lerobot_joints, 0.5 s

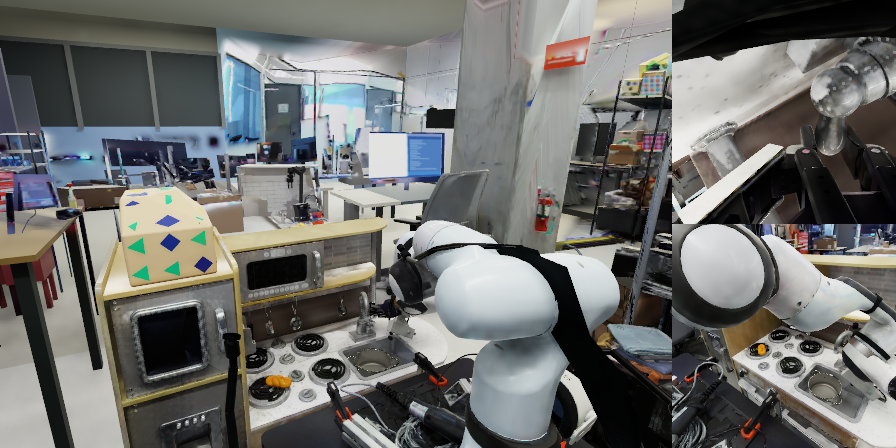R joints -12 91 -22 -48 120 127 -92, 808 -204 61, 78 43 -46, -15 84 52, 22. Camera -315 433 769, 88 -40 -26, -41 -91 0
{"j1.pos": -12.0, "j2.pos": 91.2, "j3.pos": -22.5, "j4.pos": -48.4, "j5.pos": 119.8, "j6.pos": 126.5, "j7.pos": -92.2, "grip.pos": 26}

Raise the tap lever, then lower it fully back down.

{"j1.pos": -11.4, "j2.pos": 79.5, "j3.pos": -20.0, "j4.pos": -66.6, "j5.pos": 119.9, "j6.pos": 123.0, "j7.pos": -111.3, "grip.pos": 0}
